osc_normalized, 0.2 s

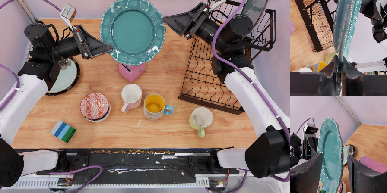R 404 -97 380, 61 78 14, 64 -38 -67, 40. L 348 94 314, 44 -90 -6, -46 -28 85, 5. Camera -28 -12 819, 37 -2 -93, -1 -100 2

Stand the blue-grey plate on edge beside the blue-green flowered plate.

[0.001, 0.096, -0.056, -0.005, -0.010, 0.001, 0.06, 0.001, 0.002, -0.001, 0.003, 0.002, 0.000, 1.00]
